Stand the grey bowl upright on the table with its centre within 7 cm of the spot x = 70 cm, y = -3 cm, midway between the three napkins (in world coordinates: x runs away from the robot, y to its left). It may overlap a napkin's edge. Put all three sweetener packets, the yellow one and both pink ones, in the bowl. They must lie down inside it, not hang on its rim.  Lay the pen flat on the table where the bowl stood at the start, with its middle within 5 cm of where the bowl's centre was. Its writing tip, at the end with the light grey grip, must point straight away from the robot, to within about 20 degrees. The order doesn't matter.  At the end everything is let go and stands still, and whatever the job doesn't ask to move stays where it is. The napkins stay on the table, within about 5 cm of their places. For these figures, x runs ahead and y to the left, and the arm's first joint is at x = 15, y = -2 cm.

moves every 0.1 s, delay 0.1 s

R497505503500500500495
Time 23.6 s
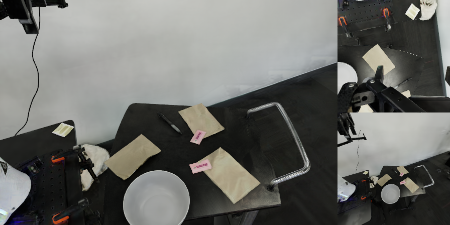C544 R430541365482597517486481597088e331492312

R493509506500500500495
R483523514
R475534522500499499500
R464549532500494498500
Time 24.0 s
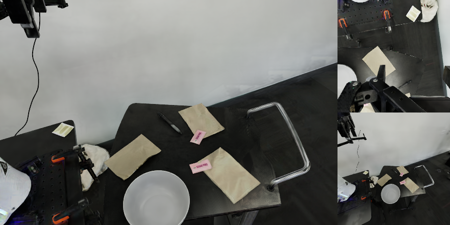C544 R427546367480597515484482597083e330493312

R456558536499490497500
R453563537499483496500
R453565535498479495500
R456564533498474495500
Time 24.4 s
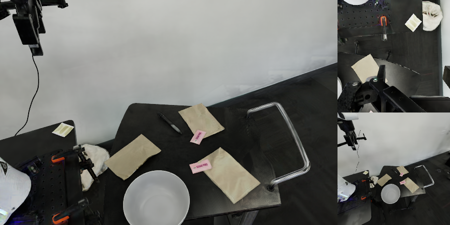C544 R415563378479597508469485594083e328496309

R459562531498471495500
R463561529498469495500
R465561529498468496500
R467563529497468496500
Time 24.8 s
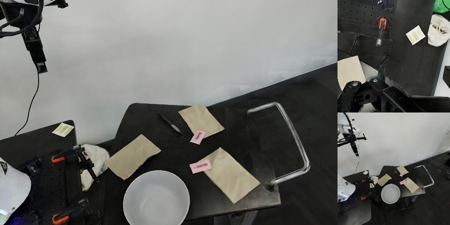C544 R403581387483599498442492581083e330495305

R467565529496468497500
R468568529496469498500
R468571529496470499500
R470577528497474500500
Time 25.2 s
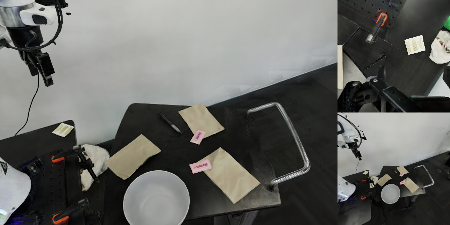C544 R394601394491599489419499559083e338490309

R470582527497478501500
R474581523498486502500
R477578519498492503500
R484563514499496504500
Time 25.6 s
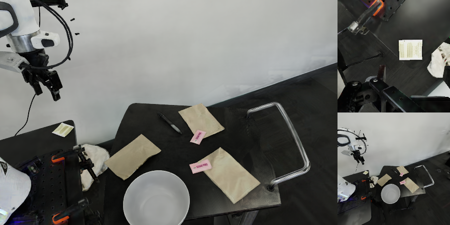C544 R386623400495599485409502542083e352484324

R491550510499499503500
R497534508
R500522507
R501511508
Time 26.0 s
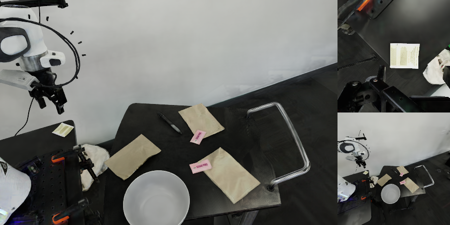C544 R383636401492598483409500541083e363482339

R502505507
R503501507
R504499506
R504499505
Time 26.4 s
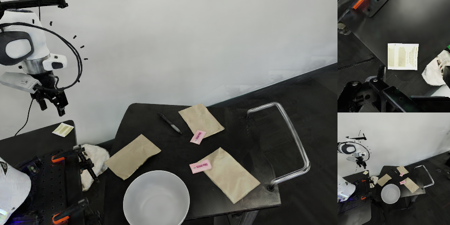C544 R383637402492598483409499541083e366482342

R504499504
R504500503
R502500502
hold
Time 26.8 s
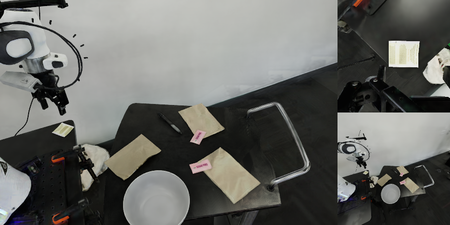C544 R384637403493598484409500541083e366482342

hold
hold
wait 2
R501506499
R502512498
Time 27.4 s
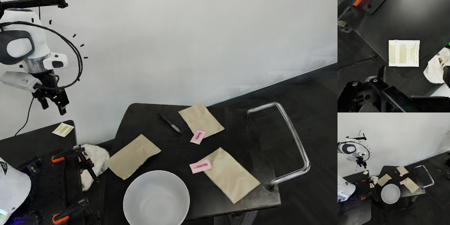C544 R384637403493598484409500542083e367482343

R502524495
R501534493
R499529492
R496531492
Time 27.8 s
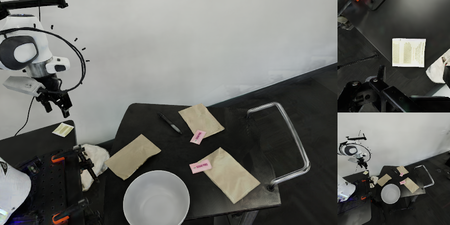C544 R386642403495599485409502541083e373483347

R497528493
R498527493
R498521494
R497518495
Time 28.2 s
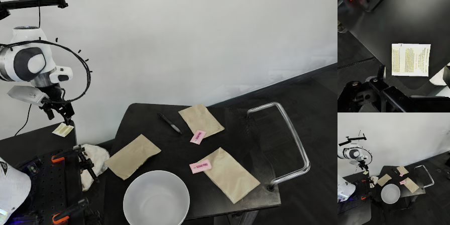C544 R385650401494599485409501541083e383486354

R497515497
R498513498
R498512498
R499509498
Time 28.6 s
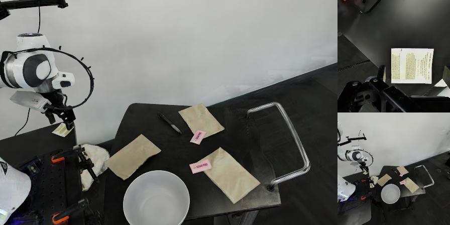C544 R384654400492599485409499542083e389489358

R500509497
R500509497
R501508497
R500507497
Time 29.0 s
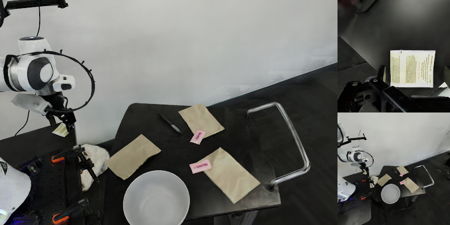C544 R384657400492599485409499542083e391490361

R500505498
R501503498
R501501498
R502500498
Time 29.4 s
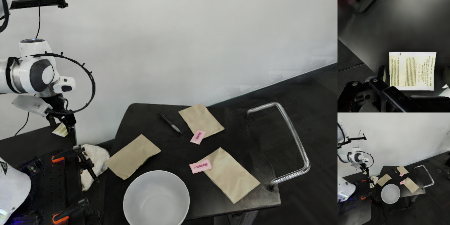C544 R384658400492598485409499542083e392491363

R502500498
R502500498
R502500498
hold
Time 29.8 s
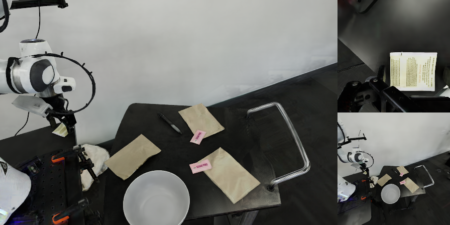C544 R384659399492598484409500542083e391491363

hold
hold
hold
hold
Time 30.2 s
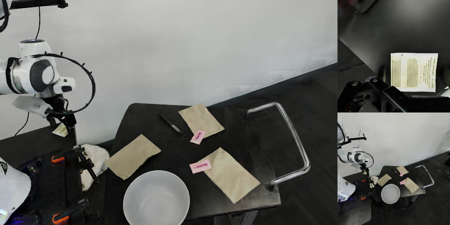C544 R384659399492598484409500542083e391491363

R500499500500499500460
R500499500500499500460
R500499500500499500460
R501497498500500500460
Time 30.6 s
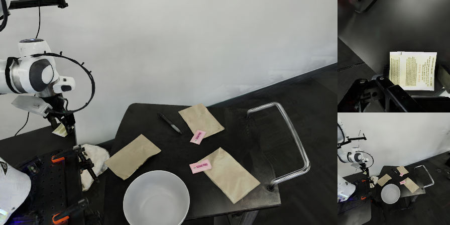C544 R384658400493599485409500541062e391491363

R500500495499501501460
R500500495499501501460
R500500495499501501460
R500500495
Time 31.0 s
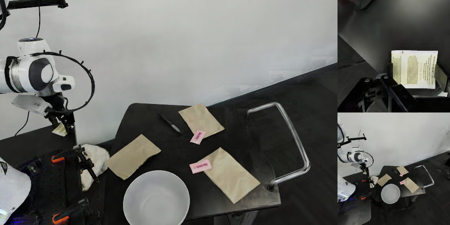C544 R384658400493599485409500541062e390491363

R500500495
R500500495
R499499496
R499499497
R499499498
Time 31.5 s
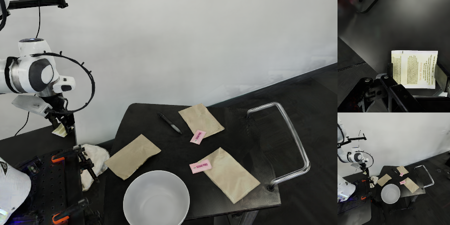C544 R384658399492599485409499542062e391491362

hold
hold
hold
R502493499
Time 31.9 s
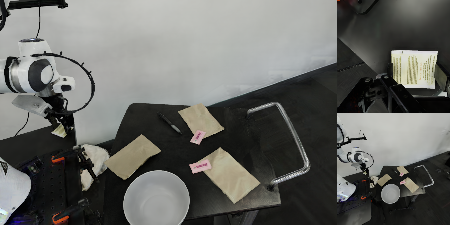C544 R384658399492599485409499542062e391490361

R504486500
R517469500
R530455499
R551444491501500497490
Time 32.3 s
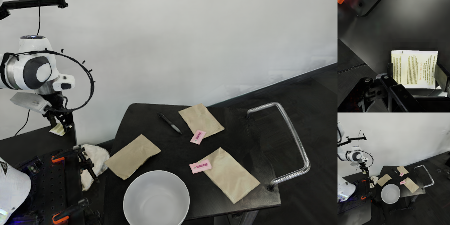C544 R384654399489598484409497542062e388488358

R568438482501501495490
R577441472501505494490
R579445466501510494490
R576453461501516496490
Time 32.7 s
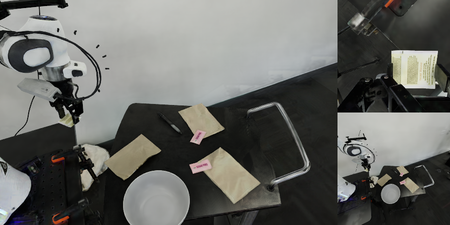C544 R404637393489598484412498547062e371482343

R572459458501521497490
R568466456501524498490
R566471455501526499490
R565475454500528499490
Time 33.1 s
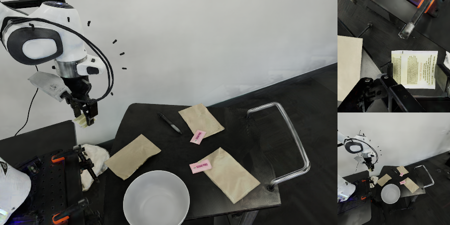C544 R424627379487598487425499567062e362481336

R566478452499528499490
R566482449499528499490
R566485447498529499490
R566491443498528500490
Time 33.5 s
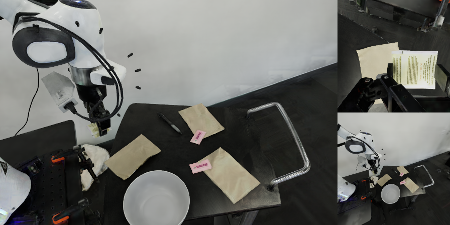C544 R441621363485599493446499584062e364481334

R566497441498527500490
R567506436498522501490
R568513432498518502490
R567525430498512502490
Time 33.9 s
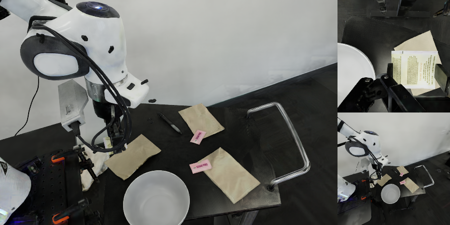C544 R457619344485599496467499594062e374481332

R567536428498507501490
R560556435498503501490
R554572442
R540579461
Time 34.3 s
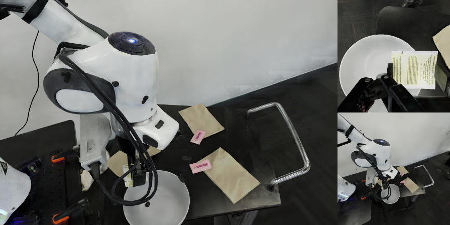C544 R470629325483599497474498597062e393485328

R530580476
R522566487
R518551492
R516535493497499498490
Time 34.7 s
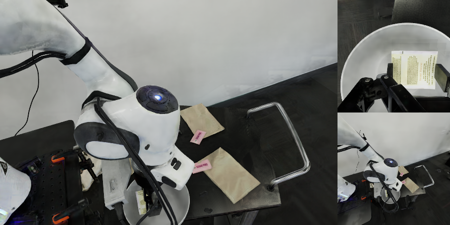C544 R474648321481598498474497596062e410492324

R516524492497500498490
R514516492497500497490
R513511492497500497490
R512509492497500497490
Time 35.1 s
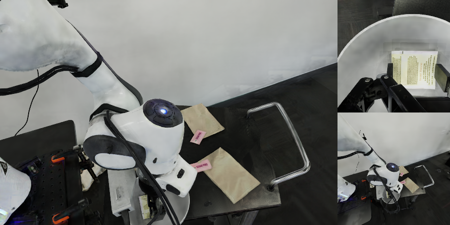C544 R475652321481598498473497596062e415495323

R511508492497500498490
R511508492497500498490
R510508492497500498490
R509508494497500498490
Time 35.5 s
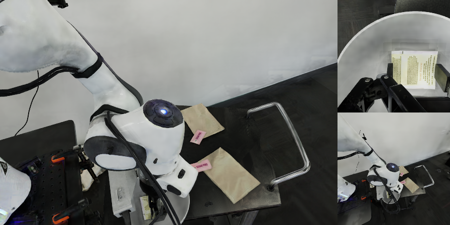C544 R476652319482598497473498596062e416495323

R506507497
R504504500
R502501501
hold
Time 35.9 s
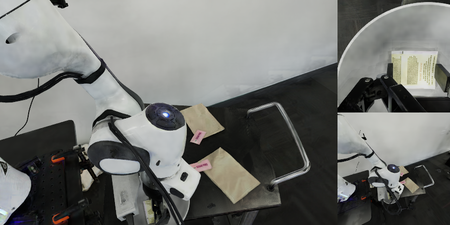C544 R478654319483599496473500596062e418497323

R499498500
R499498499
R498498499
R498498500
R498498500
R498498500
R498498500
R498498500
R498498500
R498498500
R498498500
R498498500
R498498500
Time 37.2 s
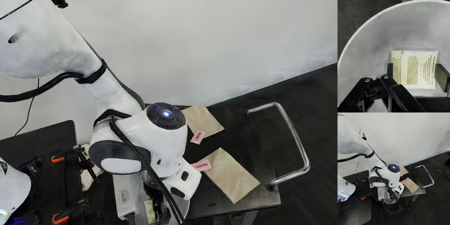C544 R478654319484599495473500596062e418497323

hold
hold
hold
hold
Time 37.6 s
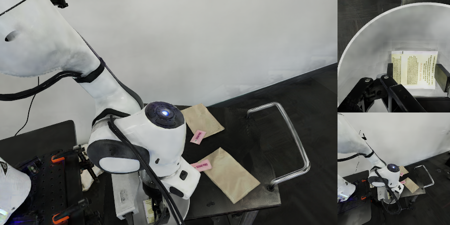C544 R477654319484599495473500596062e418496323

hold
R500494500500500501514
R500488500500500501511
R502469502500500501511
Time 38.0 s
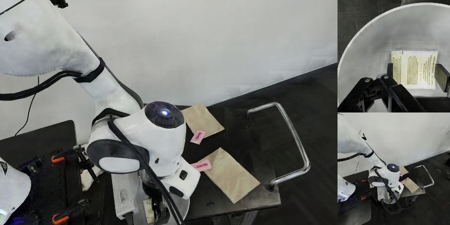C544 R478653318484599495473500596065e417496323

R503452505500500501505
R516440519501500500500
R528435533502500498500
R542446549503501495500
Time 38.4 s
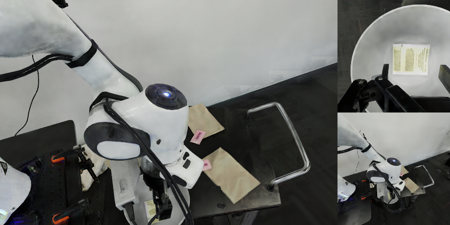C544 R482640320485599494472502596073e410491325

R551460559504501493500
R557483566505502493500
R560500567505502493500
R558520561505502495500
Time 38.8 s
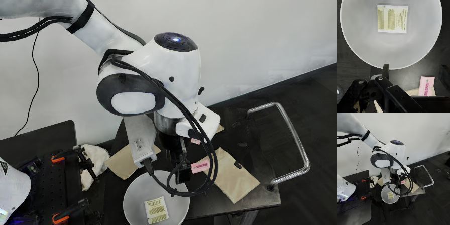C544 R496627337496600496471503596073e407490329

R557536556505502495500
R545545541504503497500
R534548529503503499500
R524540516502502500500
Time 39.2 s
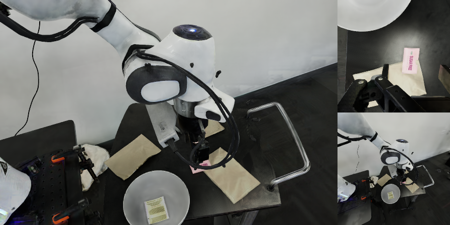C544 R507635350500600499472501596073e416495332

R518530509
R514519505
R512512504
R510508503
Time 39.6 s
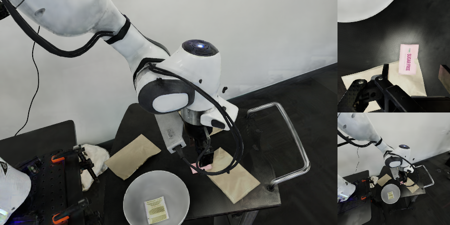C544 R510640351500600500472500596073e422499332

R509507503
R508508503
R508508503
R507508503
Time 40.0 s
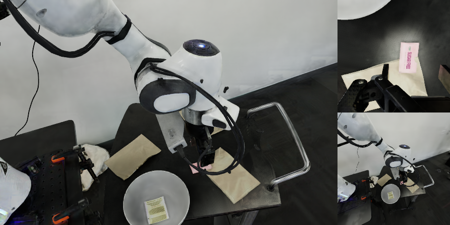C544 R510640351500600500472500596073e422500332

R506507502
R504505501
R502502500
hold
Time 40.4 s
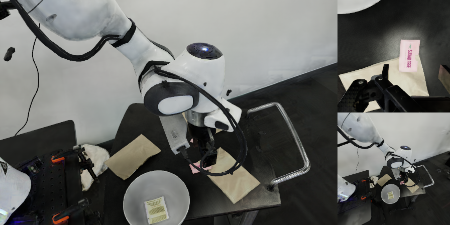C544 R512643352500600500473500596073e424501333

R499498500
R498497500
R498498500
R498498500
R498498499
R498498499
R498498499
R498498499
R498498499
R498498499
R498498499
R497499499
R497499499
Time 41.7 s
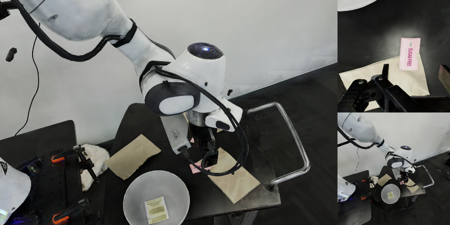C544 R513642352500600500473500596073e424501333

R497500500
hold
hold
hold
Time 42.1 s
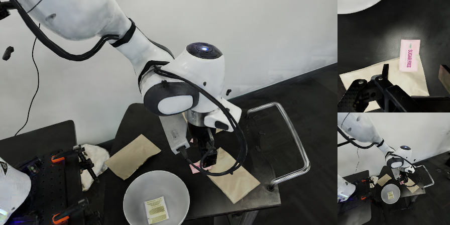C544 R512642352500600500473500596073e424501333

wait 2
R497504499500500500493
R493508498500500500493
R490516498500501500495
R490521498
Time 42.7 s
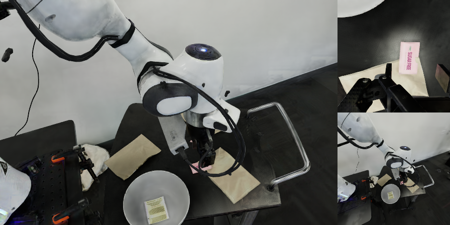C544 R510644352500600500473500596066e424501333

R492523498
R496520499
R500520500
R503519501
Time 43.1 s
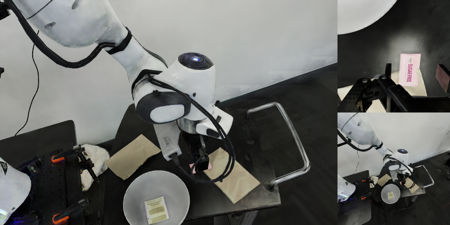C544 R507648351500600500474500596067e425502333

R505519501
R505519501
R505516501
R506515502
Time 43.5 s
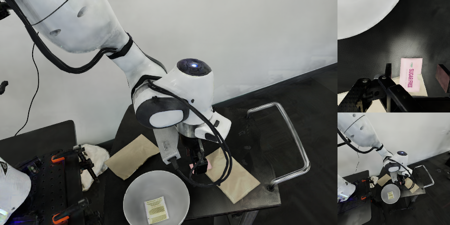C544 R506651351500600500474500596067e426503333

R506515502
R507514502
R507513502
R507512502
